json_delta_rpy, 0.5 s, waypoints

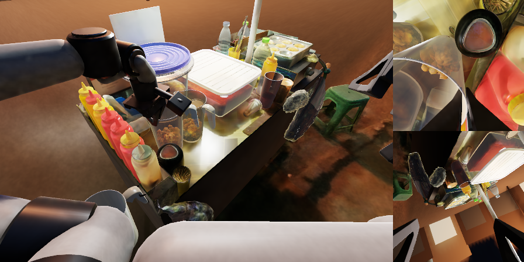R 320 -248 339, 78 2 -63, 29 88 39, 89. L 421 179 189, 2 -2 -100, -90 44 -2, 4. Base. Camera 65 60 516, 70 1 -71, 1 -100 0

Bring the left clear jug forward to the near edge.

{"right": {"position": {"x": 0.0, "y": 0.0, "z": 0.1}}, "left": {"position": {"x": -9.2, "y": -14.4, "z": 84.8}, "rotation": {"roll": -0.7, "pitch": -0.1, "yaw": -0.3}, "grip": 0.00}, "base": {"forward": -0.1, "left": -0.2, "turn_left": 0.0}}
